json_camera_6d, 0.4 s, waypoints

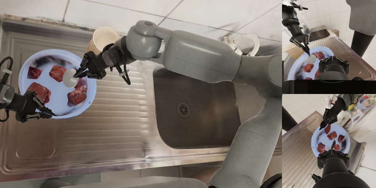R -221 -62 835, -75 28 60, -50 -83 -24, 6. L -278 71 782, 46 35 82, -26 93 -25, 5. Camera 1020, 46 -25 -85
{"right": {"position": [-0.221, -0.062, 0.835], "rotation": [-0.434, 0.476, -0.765, -0.499, -0.834, -0.236], "gripper": 0.006}, "left": {"position": [-0.278, 0.071, 0.782], "rotation": [0.848, 0.092, -0.522, -0.255, 0.934, -0.250], "gripper": 0.005}}

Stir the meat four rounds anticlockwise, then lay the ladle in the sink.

{"right": {"position": [-0.228, -0.081, 0.843], "rotation": [-0.347, 0.473, -0.810, -0.432, -0.847, -0.310], "gripper": 0.000}, "left": {"position": [-0.278, 0.071, 0.782], "rotation": [0.851, 0.083, -0.519, -0.247, 0.935, -0.256], "gripper": 0.000}}
